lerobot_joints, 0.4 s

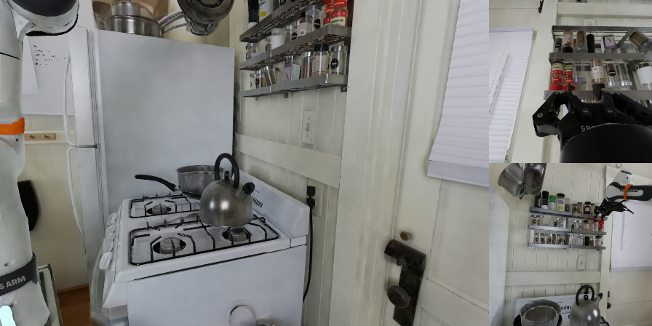R joints -7 7 -1 -61 -8 122 8, 702 -122 731, 78 -23 -58, 27 96 -1, 55. Camera 67 -654 390, 63 75 -18, 77 -64 2
{"j1.pos": -7.5, "j2.pos": 6.5, "j3.pos": -0.7, "j4.pos": -61.1, "j5.pos": -8.0, "j6.pos": 121.8, "j7.pos": 8.3, "grip.pos": 64}

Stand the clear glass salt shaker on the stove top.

{"j1.pos": -8.0, "j2.pos": 4.0, "j3.pos": -0.8, "j4.pos": -73.6, "j5.pos": -8.4, "j6.pos": 132.1, "j7.pos": 9.3, "grip.pos": 64}
